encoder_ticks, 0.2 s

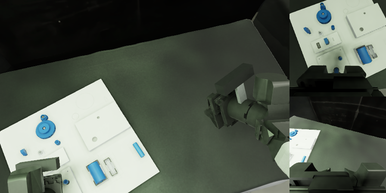R joints -13 73 49 -21 -25 -23, 331 -268 134, 72 27 -64, 35 -94 0, 48. L joints -9 71 37 -33 0 0, 224 214 40, 39 -6 -92, -15 -99 0, 13. Camera 140 -7 754, 41 -12 -90, -29 -96 0
1900,2876,2605,1805,1763,1791,48,1948,2858,2469,1678,2053,2046,13

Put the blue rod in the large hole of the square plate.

1900,2876,2605,1805,1763,1791,47,1943,2907,2513,1645,2046,2043,0
